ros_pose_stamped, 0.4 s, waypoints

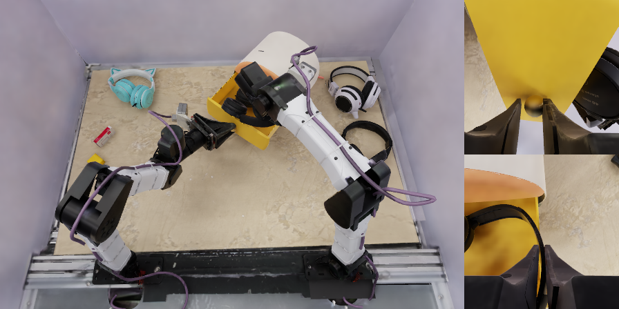R 394 -149 215, 54 -46 -71, -64 -77 0, 7. L 388 1 152, 68 -72 -14, 10 -9 99, 22. Camera -26 -8 898, 40 1 -92, -2 -100 -1
right_pose: {position: {x: 0.3944, y: -0.1494, z: 0.2154}, orientation: {x: 0.868, y: -0.315, z: 0.360, w: 0.133}}
right_gripper: {position: 0.0069}
left_pose: {position: {x: 0.3877, y: 0.0013, z: 0.1524}, orientation: {x: 0.701, y: 0.280, z: 0.238, w: 0.612}}
left_gripper: {position: 0.0218}

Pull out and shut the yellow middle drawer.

right_pose: {position: {x: 0.4100, y: -0.1349, z: 0.2245}, orientation: {x: 0.864, y: -0.327, z: 0.371, w: 0.097}}
right_gripper: {position: 0.0000}
left_pose: {position: {x: 0.3867, y: 0.0013, z: 0.1546}, orientation: {x: 0.697, y: 0.281, z: 0.239, w: 0.614}}
left_gripper: {position: 0.0000}
